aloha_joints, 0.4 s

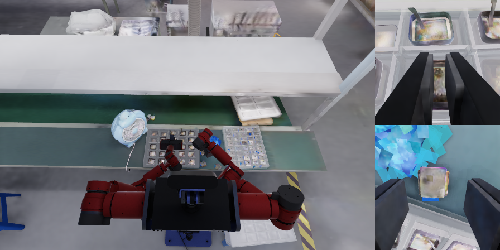R joints 147 -127 59 41 9 -105 -65, 401 -102 51, 0 -1 -100, -92 -39 0, 46. L joints -92 -113 145 -81 48 75 -56, 492 124 35, 70 -1 -71, -2 -100 0, 9. Camera -99 12 1324, 48 0 -88, 1 -100 0
[-1.610, -1.973, 2.534, -1.410, 0.833, 1.302, -0.974, 0.12, 2.567, -2.219, 1.021, 0.724, 0.156, -1.836, -1.126, 0.58]

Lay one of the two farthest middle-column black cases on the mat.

[-1.609, -1.973, 2.533, -1.410, 0.833, 1.302, -0.973, 0.10, 2.588, -2.219, 1.033, 0.683, 0.171, -1.812, -1.091, 0.57]
